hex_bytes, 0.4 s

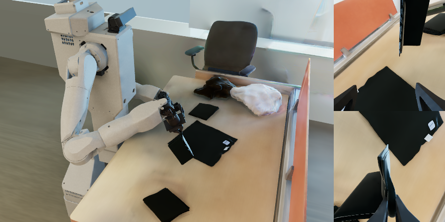R 68 1035 1334, 35 89 29, 90 -40 16, 9. L 66 1135 1576, 40 11 -91, -84 45 -32, 71. Camera 1298, 0 56 83, 100 0 0

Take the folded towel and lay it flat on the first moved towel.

9398878797EB86E73FFFF8798848F881D89374A2E0
